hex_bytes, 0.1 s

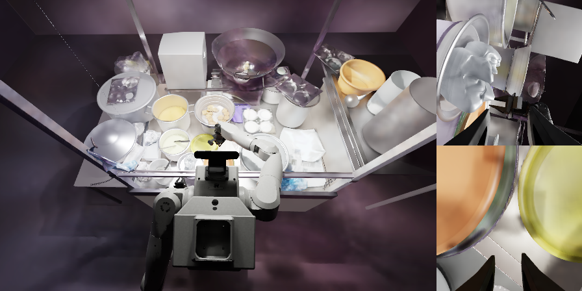R -28 1421 797, -8 98 -19, -64 10 76, 25. L -291 1343 480, 2 15 99, -17 -97 15, 38. Camera 1553, -2 87 49, 100 2 0

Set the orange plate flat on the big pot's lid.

8357F67E48777F28C7B30800800800800800800936
